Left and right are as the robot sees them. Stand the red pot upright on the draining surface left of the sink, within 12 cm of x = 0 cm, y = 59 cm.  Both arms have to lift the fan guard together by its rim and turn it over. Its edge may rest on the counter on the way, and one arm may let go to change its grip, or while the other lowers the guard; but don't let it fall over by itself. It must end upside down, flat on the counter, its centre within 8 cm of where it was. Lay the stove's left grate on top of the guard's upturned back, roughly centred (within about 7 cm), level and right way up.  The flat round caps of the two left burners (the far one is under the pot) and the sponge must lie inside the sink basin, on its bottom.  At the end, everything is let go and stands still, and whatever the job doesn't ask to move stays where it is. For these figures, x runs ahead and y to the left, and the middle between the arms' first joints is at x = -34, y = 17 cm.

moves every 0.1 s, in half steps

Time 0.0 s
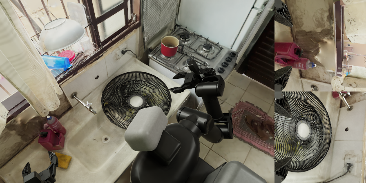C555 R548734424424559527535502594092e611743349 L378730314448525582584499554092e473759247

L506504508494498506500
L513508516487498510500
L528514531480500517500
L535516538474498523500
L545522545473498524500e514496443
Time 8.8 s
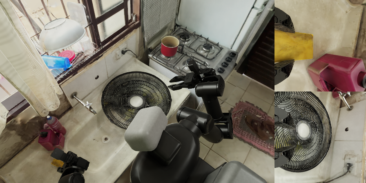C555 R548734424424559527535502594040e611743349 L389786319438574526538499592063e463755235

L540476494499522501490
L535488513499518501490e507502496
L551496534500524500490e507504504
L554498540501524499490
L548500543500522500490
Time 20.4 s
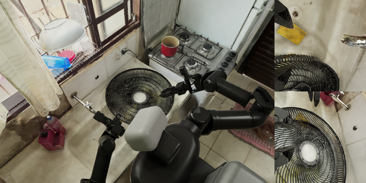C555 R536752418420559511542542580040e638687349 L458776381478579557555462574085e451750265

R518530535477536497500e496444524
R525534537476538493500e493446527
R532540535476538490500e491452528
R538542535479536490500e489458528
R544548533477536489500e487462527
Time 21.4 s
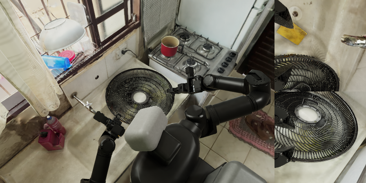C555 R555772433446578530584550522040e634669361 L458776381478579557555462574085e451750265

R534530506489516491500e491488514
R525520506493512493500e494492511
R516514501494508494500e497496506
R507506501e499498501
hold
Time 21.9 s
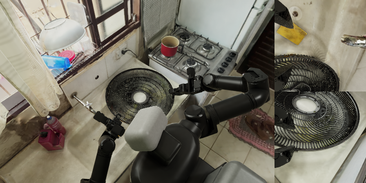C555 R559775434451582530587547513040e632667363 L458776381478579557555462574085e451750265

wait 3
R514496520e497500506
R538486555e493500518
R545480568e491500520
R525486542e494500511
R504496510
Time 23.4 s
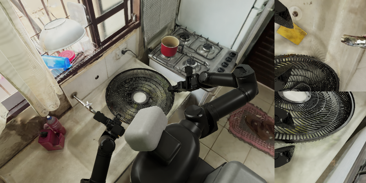C555 R559786446451582530587547513040e628674376 L458776381478579557555462574085e451750265

R500514503
R504500504
hold
hold
L516504524500500500460
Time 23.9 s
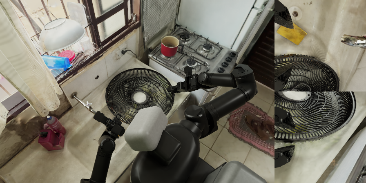C555 R559787447451582530587547513040e627675377 L458776381478579557555462574082e451749266

L531506551500500500460
L528504540501500499462
L517516534501500499480e489484525
L507528535500500500493e482480527
L506526528
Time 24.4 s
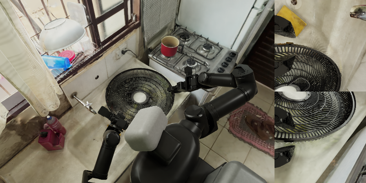C555 R559787447451582530587547513040e627675377 L463779391479579557555461574041e452747274

L501524521
L499522518
L496522513e484486510
L499516510e479482510
L494516506
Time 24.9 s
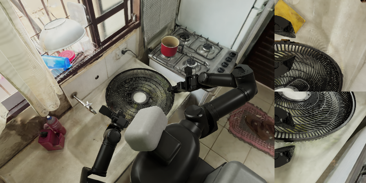C555 R559787447452582530587547513040e627675377 L463784395479579558555461574041e450745277

L496516507
L496514507
L499510507
L499510507e484486507
L501506504e484486507
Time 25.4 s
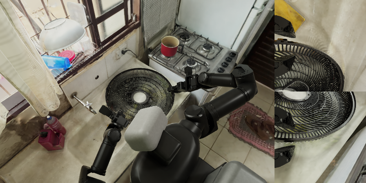C555 R559787447452582530587547513040e627675377 L462786397479579558554461574041e449744279

L497504500
L499504499
hold
R500500500500500500460 L499502499500500500460
R500500500500500500460 L499502499500500500460
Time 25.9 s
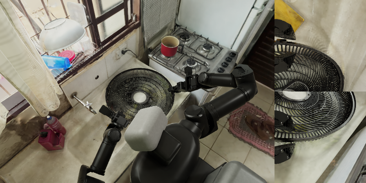C555 R560787447452582530588546513019e627675377 L462787397478579557555461574021e448743279

R500500500500500500471 L499502499500500500470
R493498499500500503490 L503500500500500500489
R493498499500500503491 L500500500500500500489
R493498499500498503491 L500500500500500500489
R493498499
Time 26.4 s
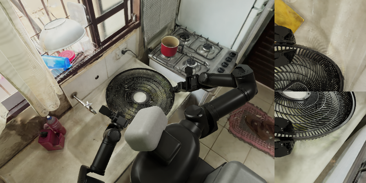C555 R560787447452582531588546513010e627675376 L462787397479579558555461574012e448743279

R493498499
R493498499
R493498499
R494498500
R496498499
R496498499
R496498499
R496498499
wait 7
R499496499501502504490 L500490506501502504490
R497494497504504507490 L499478510504504507490
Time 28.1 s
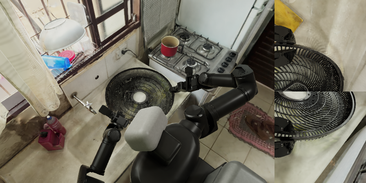C555 R560787447450581532587548513010e628675376 L461786398477578558556462574012e448742279

R500494497506504508490 L500470511506506508490
R503496497504502507490 L501476510506504506490
R503496497506504506490 L504476510507504507490
R501496499506504506490 L503474511506506508490e480480508
R501496496504504507490 L501472513506506508490e476476510
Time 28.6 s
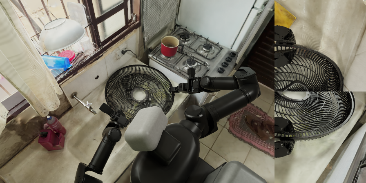C555 R559785447446575537583554513010e629674373 L459780400473574562560463570012e445740280

R501494499506504508490 L503468514507506510490
R503496497506504508490 L504470513506506508490
R500496497506504508490 L503472511506506508490
R500494497506504508490 L503470511506506508490
R501496499504502504490 L504480507506504506490
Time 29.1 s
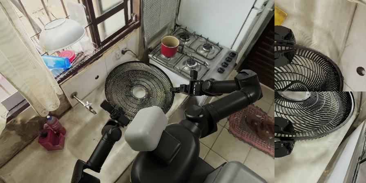C555 R559784447441569543579559513010e631675371 L458772403470568567565464566012e442737282

R500496500504502504490 L504480507506504506490e486482506
R499496499506502506490 L504476510506506506490e483478508
R500494497506502508490 L504468513506506508490
R501494499504504507490 L506470511506506508490
R501494499504504507490 L506470511506506508490
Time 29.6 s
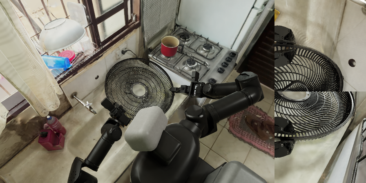C555 R559782447438563547576564514011e632675369 L457766405467563571570465563012e440734283

R499494499506504508490 L504470510506506508490
R499494499507504507490 L504470510506506508490
R500496497506502506490 L506476508504504507490
R500494500506502506490 L506476508504504507490
R500494500506502506490 L506472508504506507490e487480507
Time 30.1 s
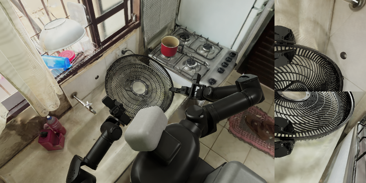C555 R558780447436556552572568514011e632677368 L457759407465558574574468560012e438731284

R499492499506502506490 L506470508506506508490e486476508
R499492499506502506490 L506470508506506508490
R499492499504504507490 L508470509506506508490
R499492499506504508490 L507468510507506507490
R499494499507502507490 L507470510506506506490
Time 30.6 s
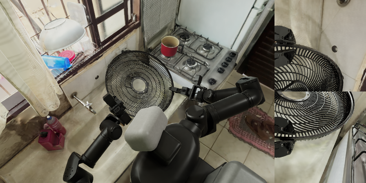C555 R558778447434549556567573515011e633678367 L457752409464551578578470555012e436727286

R497494497506502506490 L506472508504504507490
R496492499506502506490 L506470506506504508490
R497492500504502507490 L507470507506504508490
R499492499504502507490 L508470506504506507490
R497492500507504507490 L508470506504506507490e490478507
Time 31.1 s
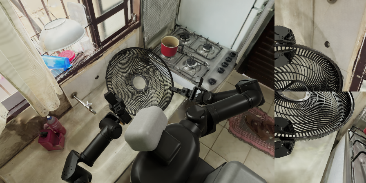C555 R557776447432542560562576517011e634680366 L457744411463545581581473552012e435724287

R497490500507504507490 L507468507506506508490
R496492499506502506490 L507472507506504508490
R496492499506502506490 L507472507504504507490
R496492499504502507490 L507470507504506507490
R496494499 L507480504503504506490
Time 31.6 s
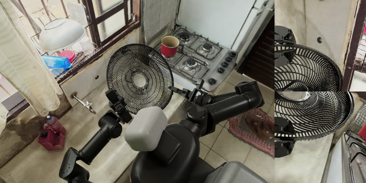C555 R556774447431536563558579518011e634682365 L458737412463540584584476549012e433721288

R496492499504502504490 L506480503503504506490
R496492499506502506490 L507476504504504507490
R494490500506502506490 L507470504504504507490
R496490499506502506490 L507472504504504507490
R496488499506502506490 L508470506504504507490
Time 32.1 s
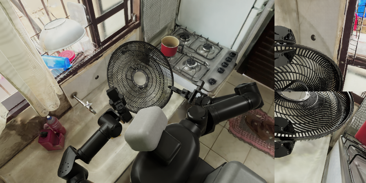C555 R556772447431529566554582520011e634684365 L458731413462534586586480546012e432718289

R496490499506502506490 L508470506504504507490
R496488499507502507490 L510468504506506508490e492476506
R494488500507502507490 L510468504506506508490e492476506
R496494499 L506482503501504504490
R496494499503502503490 L506484503501502504490
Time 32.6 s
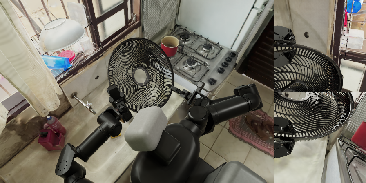C555 R555769447431523569550584521011e634687364 L459724414463529588589483543012e430714290

R496490499504502504490 L507476504503504506490
R494486500506502506490 L510470504504504507490
R494486500507502507490 L510468504506504508490
R496488499507502507490 L510470504506506508490
R494488497506502506490 L510472504504506507490
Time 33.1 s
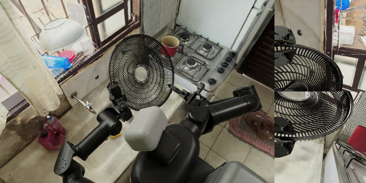C555 R554767448432516572545586523011e634689364 L460717415464524590591487540012e430711291

R494488497506502506490 L508472503504504507490
R493488499506502506490 L510468504504504507490
R496492499 L508480503503504506490
R496490499504502504490 L508480503503504506490
R496488499506502506490 L511474503503504506490
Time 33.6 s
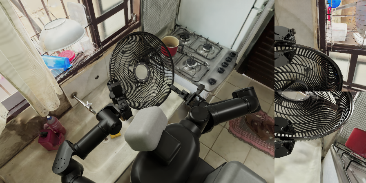C555 R553764448433511574542587525011e634692363 L461711416465519592592491537012e429708291

R494486497506502506490 L511470503504504507490
R496486499506502506490 L511470503504504507490
R496486499504502507490 L511470503504506507490
R493486499507504507490 L511470503504506507490
R493486499507504507490 L510470501504504507490
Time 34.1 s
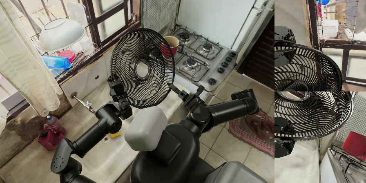C555 R552762448435504576537589527011e634695363 L463704416467513593594495534012e428704292

R493486499506502506490 L510472501504504507490
R496488499 L507482501503504506490
R496490499504500504490 L508480503503504506490e496478501
R494488497506502506490 L510474501503504506490e494476503
R494484497506502506490 L511470500504504507490
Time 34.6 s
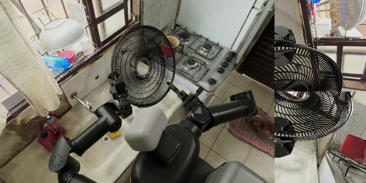C555 R551759448437498578533590529011e634698362 L464697417468509594595499532012e427700293

R494486497506502506490 L511472500504506507490
R493484499506504506490 L511472503504506507490
R493484499506504506490 L511470503503504508490
R493486499506502506490 L513470501503504508490
R496484499507502507490 L513472501504506507490
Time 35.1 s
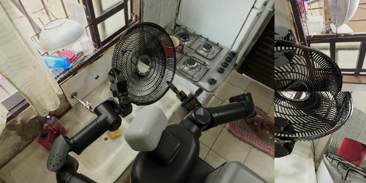C555 R550756448440492580528591531011e634701361 L466690417471503596596504529011e427696293

R497490500506502503490 L510484501503504506490
R496490499506502503490 L508484500501502504490
R496486499504502504490 L511478500503504506490
R493482499506502506490 L511472500504504507490
R493484499507502507490 L513470501504506507490
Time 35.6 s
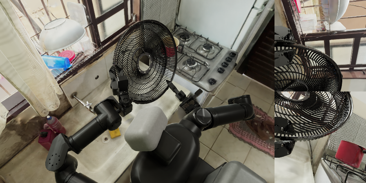C555 R549753448443486581524591533011e633704360 L468684418473499596596508527011e426694293

R493484499507504507490 L514472500503506508490
R493484499506504506490 L513472499503504508490
R493482499506502506490 L511472500504504507490
R494482497507502504490 L513472501504506507490
R494490497506502503490 L508482500503504506490e499480499
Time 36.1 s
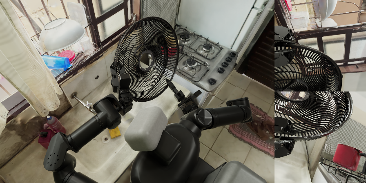C555 R548750448446480582520591535011e632708359 L470677418477494597596513524011e426690293

R493490496504502504490 L508482500503502506490e499478499
R494486497506502506490 L511478500501504507490
R493482499506502506490 L514472500503504508490
R493482499507502504490 L513472499504504507490
R493482499508504506490 L513472499504504507490
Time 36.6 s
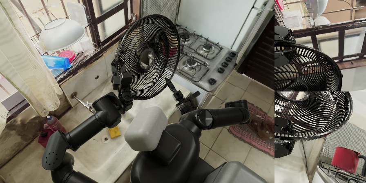C555 R547747448450475583516591537011e631712358 L473671418480490597596517522011e426685293

R492482497507504507490 L514472500503506508490
R492482497506502506490 L514472500503506508490
R492482497506502506490 L511472500503504508490
R494488497506502503490 L507484499
R494486497506502503490 L508484500503502506490
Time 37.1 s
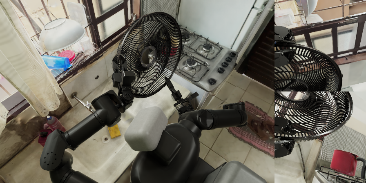C555 R546745448454470583512591540011e629717357 L475665417483486598596522519011e426681293

R493484499506502506490 L511478500503504506490
R492482500507504507490 L514474500503504508490
R490482499507504507490 L514472500503504508490
R492482497507504507490 L514474500503504508490
R493482499507504504490 L514474500503506508490
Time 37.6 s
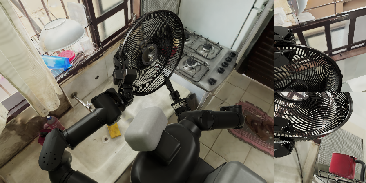C555 R544741448459464584507590542011e627722356 L478658417488482598594528517011e426677293

R493482499507504504490 L513474499503504508490
R490482499507502507490 L513474499503504508490
R494488497504502504490 L508486500503502506490
R494488497506502503490 L508486500503502506490
R492486497506502506490 L513480499501504507490e501478496
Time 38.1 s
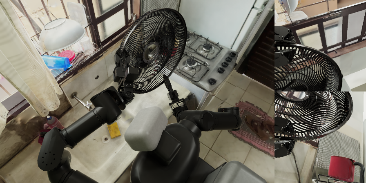C555 R543739449464460584503589545011e625726355 L481653417492479597593533515011e427674293

R490482499507504507490 L516474499503504508490e503472494
R490482499507504507490 L513474499503504508490
R490482499506504506490 L513478499503504508490
R490482499506504506490 L513476499503504508490
R490482499507504507490 L513476499503504508490
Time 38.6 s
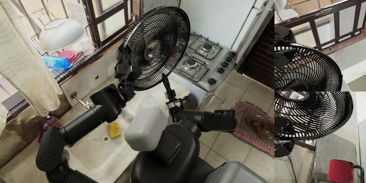C555 R541735449470454584498588547010e621731355 L484646416497475597591539513011e427669292

R490482499507504507490 L513476499504504510490
R490482499507504507490 L514476500504504510490
R489482500507504507490 L514478500501504510490
R489482500507504507490 L516478499501504510490
R489482500507504507490 L516476499504504510490
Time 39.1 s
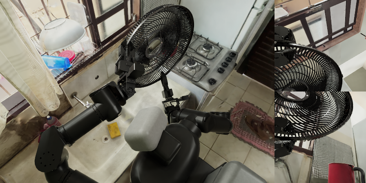C555 R539732450477449583493586551010e615737355 L488639416503472596588546511011e428665291

R487482499507504507490 L516478499504504510490
R487482499507504507490 L516478499503504508490
R487482499506504508490 L517476497501504510490
R490486499506502506490 L513482499503502508490
R490486499506504506490 L513484499503502508490
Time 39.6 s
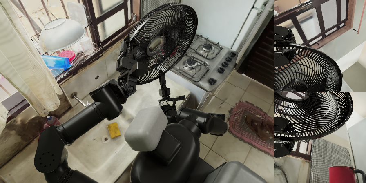C555 R537728450484445582488584554010e610742355 L492633415508469595585553510011e429661291

R486486500507504507490 L516484499503504511490
R484484501507504510490 L518480499503504511490
R484484501507504510490 L518480499503504511490
R484484501507506510490 L518480499503504511490
R484484501506506508490 L516480499504504510490
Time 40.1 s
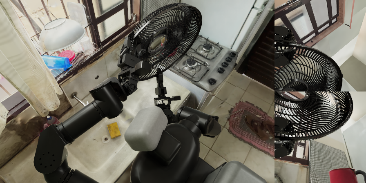C555 R534725451493441580483580557010e601748355 L497628414515467593579560508011e430657290

R487488499506504506490 L508488500503502508490
R486490500506504506490 L511492500503502508490e506480494
R484490501506504508490 L516490499503504511490e507478493
R483490503506504508490 L516490499503504511490
R483492503506504508490 L511492500501502510490
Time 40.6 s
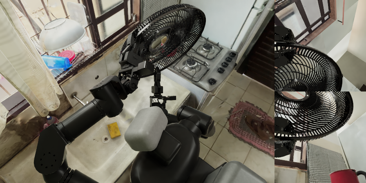C555 R531723453501438578479576561010e593752356 L501624413521465591574566508011e431654289

R484492501504504507490 L510494501501502510490
R484492501504502507490 L510494501503502508490
R487494501504502504490 L508496500501502507490
R489494500504502504490 L507498501501502507490
R489496500504504504490 L507498501501502507490
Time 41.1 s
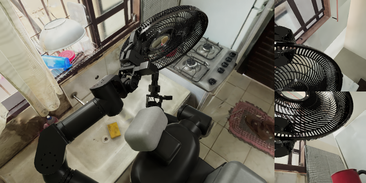C555 R529722454507436577475573563010e586755356 L504622413526465590570571507011e432652289

R486498500503504506490 L506502503501502507490
R487496501504502504490 L506502503501502507490
R487498501503502503490 L506502503
R489498500503502503490 L504502501501502504490
R490498499503502503490 L504502501
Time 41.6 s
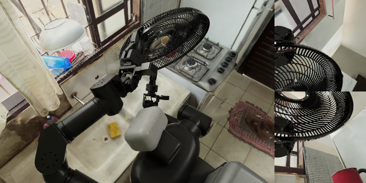C555 R527722455512435575473571565010e580756356 L506621413530464588566574507011e433651288

R489498500503502503490 L503504503499500504490
R490498499 L503504503499500504490
R492496500501502501490 L503502503501500504490
R492498500 L503504503
R492498500503502503490e491498511 L503506503500502503490
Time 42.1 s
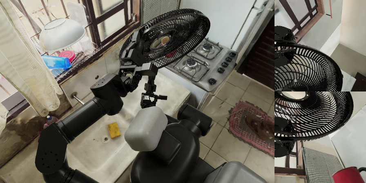C555 R526722455515435575472570566010e576757357 L508621413532464588564576507011e433651288

R493498499e493498513 L503504503
R490496499 L497502503500500503490e503490494
R489498497503500500490 L500502503e504490496
R489498497 L500504503500500506490
R490498499503502503490 L500504503
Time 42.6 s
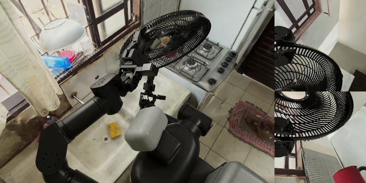C555 R525722456518435574471568567010e574757358 L509621412535465587562578507011e433650288

R490498499 L500504503
R492498497e493498510 L500502503500500503490
R494498497e499498510 L499502504
R494496497 L494502503
R494496497 L496502501
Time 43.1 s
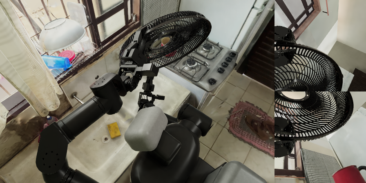C555 R524722456519435573470568568010e573756359 L510621412536465587561579507011e434649288

R494496497 L496502501
R494498497 L497504503
R497498497 L497504503
R497498497 L497504503
L497504503
L499504501
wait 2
L499504501
L499504501
R500498497501500501535 L499504501
R499500496501500501535 L499504501
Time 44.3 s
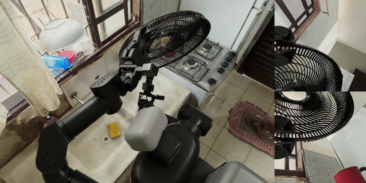C555 R523721455518433572471566569025e573757359 L509621413535465587561579507011e433649288

R499504499500500500529 L499504501
R500514503496500501511
R501518504 L503496497
R501520504 L503494497
R501520504494500500500e507496507 L501494499
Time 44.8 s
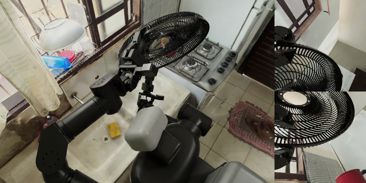C555 R523720453519432571470565570045e572757359 L509622413535466587561579506011e433649288

R501522504493500499500e508496509 L501494499
R501520507493500499500 L501494499
R501520507494500500500 L501494499
R501520510493500501500 L501494499
R501520510492500500500 L500496500
